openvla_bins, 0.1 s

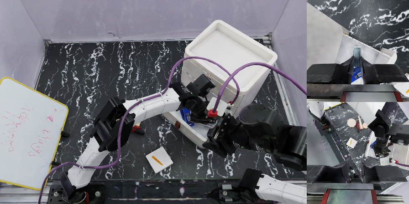R 157 104 719, -68 -4 73, 50 -75 43, 35. L 210 72 988, 65 47 60, -34 88 -33, 20. Camera 950, -3 -51 -86

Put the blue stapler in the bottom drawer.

128 128 128 128 128 128 99 128 128 128 128 128 129 88
